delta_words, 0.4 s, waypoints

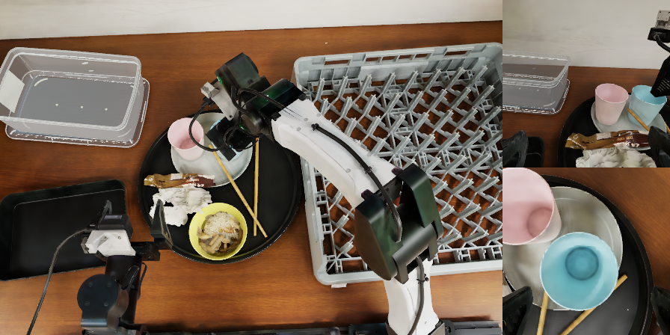R -39 766 385, -29 91 30, 70 -1 71, 93. L -217 716 202, 1 12 99, 100 -9 0, 93. Camera 894, -1 93 36, 100 1 0

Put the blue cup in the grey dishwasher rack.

R left 15 down 22 near 2 ccw 2 L right 0
